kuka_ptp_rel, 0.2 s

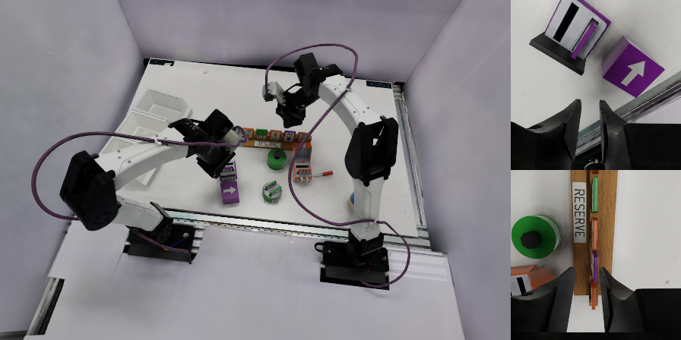R joints 26 122 114 -64 -29 -63, 399 -52 140, 2 54 -84, 100 5 6, 26. L joints -36 74 54 -51 2 4, 195 159 107, 23 -21 -95, -65 -76 1, 21. Camera -198 5 891, 47 3 -88, 11 -99 2

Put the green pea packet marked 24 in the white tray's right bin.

R: PTP_REL {A1 -2.22, A2 1.36, A3 -1.66, A4 2.21, A5 -0.23, A6 -0.55}
R: GRIP(26.0)
L: PTP_REL {A1 -8.60, A2 7.44, A3 6.29, A4 1.25, A5 -1.75, A6 -3.93}
L: GRIP(22.2)
